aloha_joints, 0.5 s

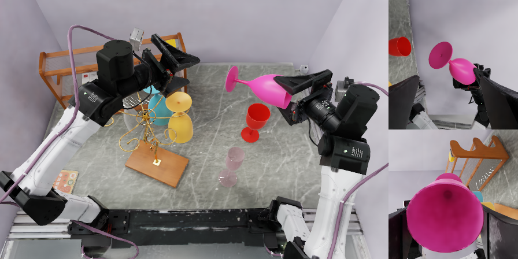R joints -16 50 76 -41 -37 71, 246 -243 420, 91 36 -20, -12 -24 -96, 82. L joints -38 79 95 -26 11 -72, 289 -1 450, 64 -75 -17, -9 -29 95, 89. Camera -189 -3 949, 51 -2 -86, -1 -100 2
[-0.657, 1.374, 1.660, -0.462, 0.194, -1.263, 0.99, -0.275, 0.866, 1.323, -0.719, -0.647, 1.231, 0.91]

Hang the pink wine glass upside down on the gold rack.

[-0.724, 1.393, 1.585, -0.223, 0.127, -1.493, 1.00, -0.186, 0.878, 1.288, -0.447, -0.651, 1.536, 0.76]
